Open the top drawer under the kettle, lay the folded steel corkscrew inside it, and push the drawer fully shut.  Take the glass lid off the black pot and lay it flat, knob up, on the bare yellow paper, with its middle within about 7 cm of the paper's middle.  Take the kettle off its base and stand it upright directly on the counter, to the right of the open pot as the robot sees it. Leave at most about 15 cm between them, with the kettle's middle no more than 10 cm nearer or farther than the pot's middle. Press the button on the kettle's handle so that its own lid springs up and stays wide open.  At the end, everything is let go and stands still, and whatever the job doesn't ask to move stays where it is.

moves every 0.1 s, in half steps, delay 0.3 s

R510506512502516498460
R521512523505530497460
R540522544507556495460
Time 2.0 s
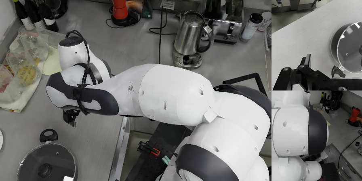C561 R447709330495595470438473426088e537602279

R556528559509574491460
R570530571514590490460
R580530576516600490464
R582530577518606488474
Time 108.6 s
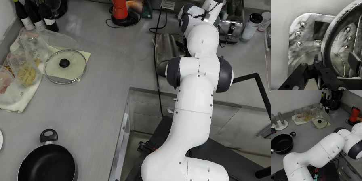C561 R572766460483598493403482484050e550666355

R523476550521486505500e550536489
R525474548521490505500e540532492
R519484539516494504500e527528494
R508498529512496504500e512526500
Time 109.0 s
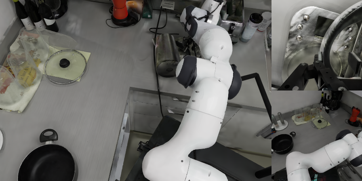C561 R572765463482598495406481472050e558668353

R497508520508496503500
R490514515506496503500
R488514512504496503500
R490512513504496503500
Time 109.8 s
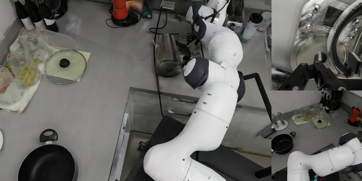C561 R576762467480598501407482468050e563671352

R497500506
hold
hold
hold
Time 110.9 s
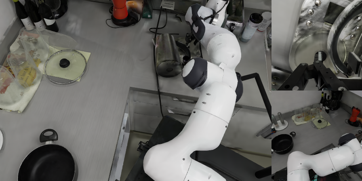C561 R575763469480598502408482466050e563674352

R492546497
R496534499
R498526500
R500524502e495510503
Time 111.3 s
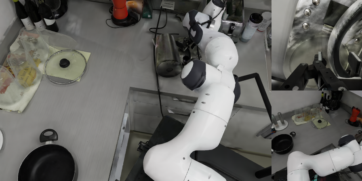C561 R573772468478598502408480466050e562677353

R500526502
R502520502
R502512502
R504506503
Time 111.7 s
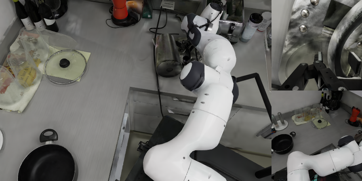C561 R572777468478598502408480466050e562680353

R506502501
R506500501
R504500501
hold
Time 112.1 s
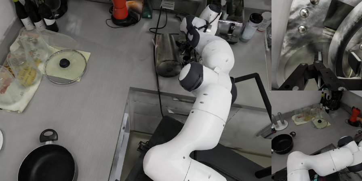C561 R571779468479598502408480466050e561682353

hold
hold
hold
hold
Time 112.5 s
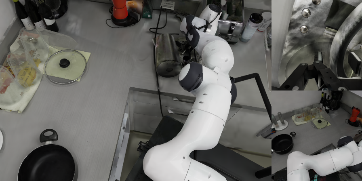C561 R572778468479598502408481466050e561682353

hold
R500500498500502500460
R500500500500502500460
R500500500500502500460
R500500498500502500463
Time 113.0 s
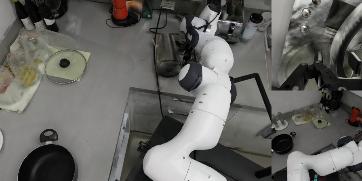C561 R572779468480598502408482466049e561682354

R500500498500502500472
R502500498500502500475
R502500498500502500475
R502500498500502500475
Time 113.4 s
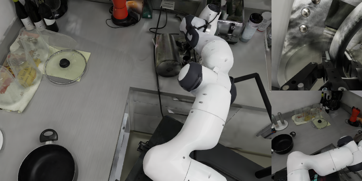C561 R571779468480598502408482466026e561682354

hold
hold
hold
hold
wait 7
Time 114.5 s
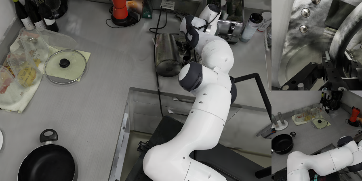C561 R572779468480598502407482467026e561681353

hold
R502486498501498490490
R504472501505498479490
R504458501507498469490
R504446501506498462490
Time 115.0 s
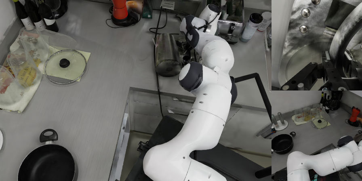C561 R572779468480598503407482467026e561680353

R504438499506496460490
R501436496506496460490
R499432496508496461490
R495430493508496461490
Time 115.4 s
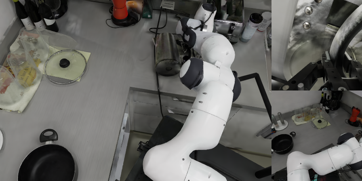C561 R573776469492599506406495466025e560672353

R491426493509496463490
R485424492509498463490
R481422493511498463490
R479420493511498463490
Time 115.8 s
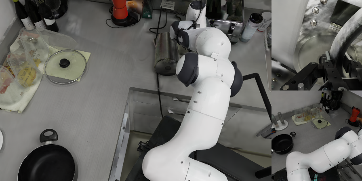C561 R574769469511599510407513466025e556661352

R477420495511496463490
R477420495513496464490
R479420495513496464490
R479420495513496464490
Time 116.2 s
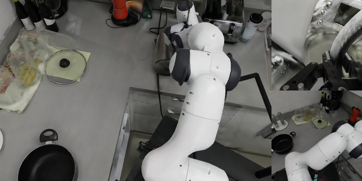C561 R573762468528595515411531467025e549652350

R477422493513496464490
R473422494513496464490
R471422494513498464490
R471422494513498464490
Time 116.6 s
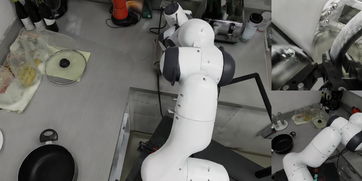C561 R571755467543588521418548469025e541645348

R476434497508498473490
R484446500505500481490
R490456503502500488490
R493462505501500490490
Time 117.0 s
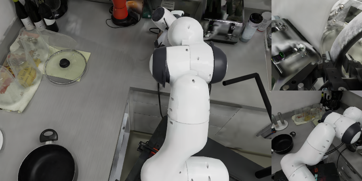C561 R568749465556578526427562472025e534640346

R493462507501498490490
R491462509501498490490
R493464509501498492490
R495468507
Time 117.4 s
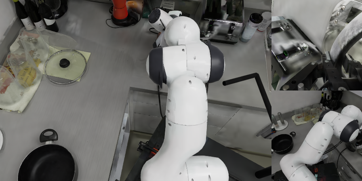C561 R567747464559576527429565473025e532638345

R499476508
R501486506
R501496504
R499498504
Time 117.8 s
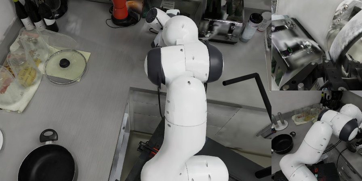C561 R566744464561574528431567473025e530637344

R499498504
R499500504
R499500504
R499500504
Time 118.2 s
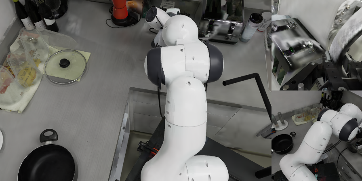C561 R566743464562574528431568473025e530637344

R499500504
R499500504
R499500504
R499500504
R499500504
R492490499503502492490
R487478494505504482490
R479468489508506473490
R474462482511508467490
R473460478515508468490
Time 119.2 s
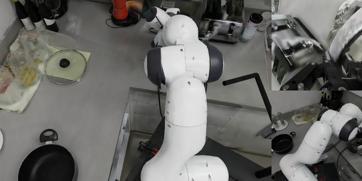C561 R566742465562573528432568472025e530637344

R475460474515510468490
R480460471515510468490
R482460469515510466490
R482460469515508466490
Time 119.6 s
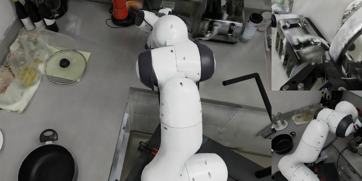C561 R562738464572562530443578475025e524637343

R478462471517508466490
R476464470517506466490
R474464472517506464490
R474464474517504464490
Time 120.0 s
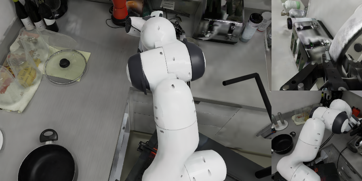C561 R558733461582549530455587482025e517636342

R473464478518504462490
R474460482517502466490
R478454485517498470490
R482450487518494476490
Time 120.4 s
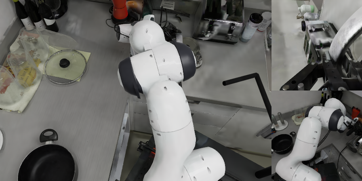C561 R553728457589534531467594489025e511637340

R486444488517492478490
R488438484515490482490
R487434480515490482490
R493442479512492486490
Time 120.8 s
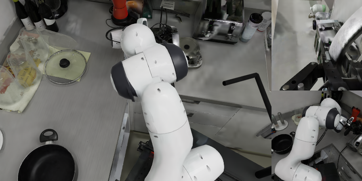C561 R548724456591523534478597494025e506637339

R497454479510496489490
R503466482507498491490
R506472487505500493490
R506474489505500491490
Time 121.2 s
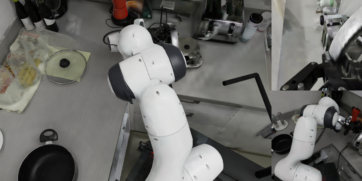C561 R546719455591517539483598498025e504635337

R505476491505498491490
R503478490505498493490
R501486492
R501490496
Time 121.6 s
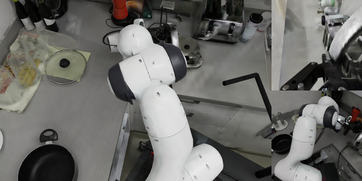C561 R546718454591515539484599499025e504634336

R500496498
hold
hold
hold
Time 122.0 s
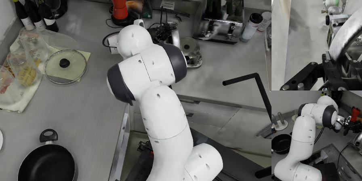C561 R546716453591512540486599500025e504633335

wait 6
R483484508502492500490
R464468511502482500490
R448454513504474501490
R438446509504468503490
R431446502503466505490
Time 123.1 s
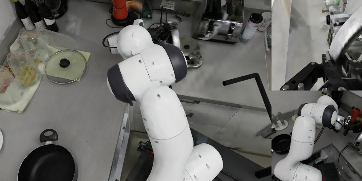C561 R546715454590511541487599501025e504632334

R428450495503464505490
R413460487501460504490
R398470479501458504490
R385478473501456506490
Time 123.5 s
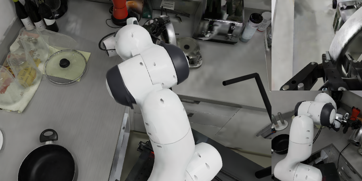C561 R536707457583508555489599502025e504628330

R377484468501456506490
R374486465501456508490
R376486464501458508490
R377488460501458508490
